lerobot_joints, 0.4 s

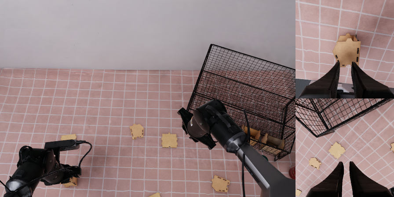R joints 27 95 -76 -2 65 78, 312 -134 154, 13 7 -99, -75 -65 -15, 12. L joints -6 75 -37 -3 57 -12, 184 272 86, -2 0 -100, 11 -99 -1, 20. Camera 18 8 939, 47 0 -88, 0 -100 1
{"right_j1.pos": 27.0, "right_j2.pos": 95.4, "right_j3.pos": -75.5, "right_j4.pos": -1.7, "right_j5.pos": 65.0, "right_j6.pos": 78.3, "right_grip.pos": 12, "left_j1.pos": -6.5, "left_j2.pos": 74.5, "left_j3.pos": -37.4, "left_j4.pos": -3.2, "left_j5.pos": 57.1, "left_j6.pos": -11.6, "left_grip.pos": 20}

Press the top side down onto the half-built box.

{"right_j1.pos": 27.0, "right_j2.pos": 95.4, "right_j3.pos": -75.5, "right_j4.pos": -1.7, "right_j5.pos": 65.0, "right_j6.pos": 78.3, "right_grip.pos": 11, "left_j1.pos": -7.3, "left_j2.pos": 75.2, "left_j3.pos": -35.5, "left_j4.pos": -3.2, "left_j5.pos": 53.8, "left_j6.pos": -12.5, "left_grip.pos": 19}
